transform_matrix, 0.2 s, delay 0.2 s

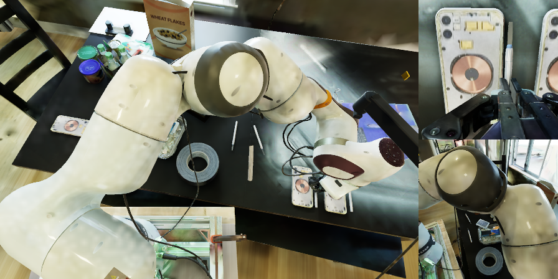R 180 -604 27, 0 2 -100, -18 -98 -2, 8. Camera -10 -188 809, 44 -3 -90, 0 -100 4
matrix: 0.984 -0.175 0.001 0.180 -0.175 -0.984 0.021 -0.604 -0.002 -0.021 -1.000 0.027; gripper: 0.008

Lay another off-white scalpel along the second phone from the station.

matrix: 0.984 -0.180 0.000 0.185 -0.180 -0.984 0.002 -0.618 0.000 -0.002 -1.000 0.025; gripper: 0.000
